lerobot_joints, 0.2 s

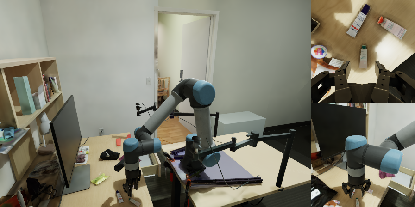R joints -174 -77 121 -134 -90 50, 460 180 87, 0 0 -100, -70 -71 0, 48. Camera 556 931 813, -27 -91 -30, -96 29 0
{"j1.pos": -174.4, "j2.pos": -77.1, "j3.pos": 121.1, "j4.pos": -133.8, "j5.pos": -90.0, "j6.pos": 50.3, "grip.pos": 56}

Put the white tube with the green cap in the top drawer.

{"j1.pos": -174.4, "j2.pos": -76.8, "j3.pos": 121.2, "j4.pos": -134.3, "j5.pos": -89.9, "j6.pos": 50.2, "grip.pos": 56}
